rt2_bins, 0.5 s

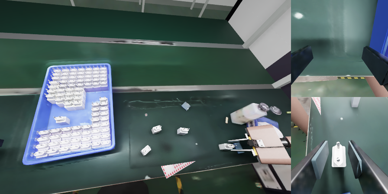R 354 -543 49, 10 70 -70, 99 -16 -2, 30. L 458 405 97, 3 -3 -100, 2 -100 3, 78. Camera 346 -63 572, 47 -17 -86, -13 -98 13

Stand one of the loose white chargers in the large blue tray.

0 128 130 125 128 129 128 255 128 128 128 128 128 128 0
